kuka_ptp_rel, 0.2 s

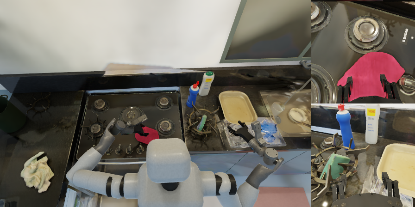R joints -19 23 58 -114 13 37 73, 368 -420 186, 87 40 -28, 42 -91 -1, 72. L joints -29 57 38 -111 -33 48 -40, 418 132 36, 30 -59 -75, -89 -45 0, 59. Camera -156 37 1229, 55 2 -83, -1 -100 -2

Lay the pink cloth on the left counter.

L: PTP_REL {A1 -0.28, A2 -1.64, A3 1.10, A4 0.39, A5 0.68, A6 0.62, A7 0.94}
L: GRIP(60.0)
